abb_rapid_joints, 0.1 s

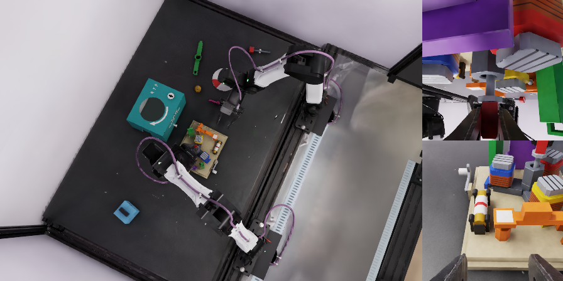R joints 14 107 44 6 -64 -55, 299 -76 61, 2 93 -37, 100 -1 3, 40. L joints -17 122 95 -62 45 -91, 355 69 95, -20 -69 -70, 96 -28 0, 11. Camera 192 275 1369, 9 -20 -98, -90 -43 0
T_ROB_R: MoveAbsJ [14.1,106.5,44.2,6.3,-64.1,-55.3], vmax, fine, tool0;
T_ROB_R: g_MoveTo 40.3;
T_ROB_L: MoveAbsJ [-16.7,122.2,95.1,-62.1,45.4,-91.3], vmax, fine, tool0;
T_ROB_L: g_MoveTo 10.8;

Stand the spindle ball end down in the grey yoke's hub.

T_ROB_R: g_MoveTo 39.7;
T_ROB_L: MoveAbsJ [-16.6,122.0,92.3,-59.3,44.9,-91.1], vmax, fine, tool0;
T_ROB_L: g_MoveTo 0.0;
